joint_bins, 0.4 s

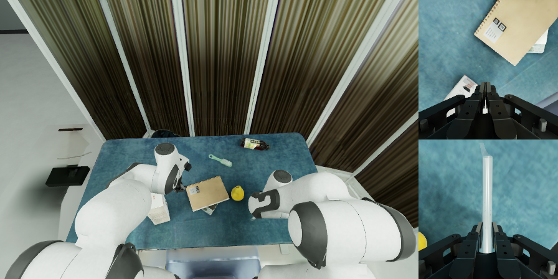R joints -9 0 8 -164 -1 164 7, 360 -255 70, 0 0 -100, -79 -61 0, 14. L joints -5 -17 -4 -155 -1 138 -22, 392 193 198, 1 1 -100, -52 -85 -1, 1. Camera -45 15 1099, 64 2 -77, 2 -100 -1

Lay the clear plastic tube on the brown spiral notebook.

123 128 133 128 128 128 128 41 131 123 132 133 129 117 134 1
